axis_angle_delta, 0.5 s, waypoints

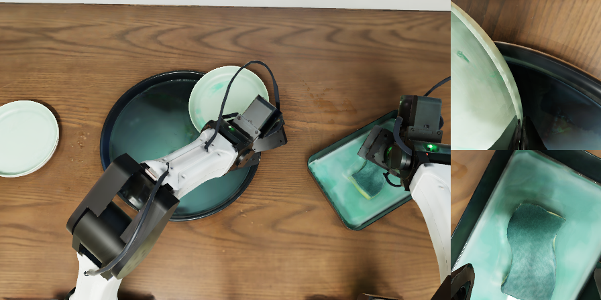R 317 -319 114, 36 -21 -91, -50 -86 0, 84. L 375 -18 34, 43 -7 -90, -87 -31 -39, 3. Camera 29 16 901, 35 0 -94, 2 -100 1

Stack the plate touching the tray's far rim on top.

right position: 0.0 0.0 0.0; rotation: 0.11 -0.25 0.96 0.7; gripper: 8.4
left position: 0.0 0.0 4.0; rotation: -0.20 0.93 0.31 0.8; gripper: 0.0
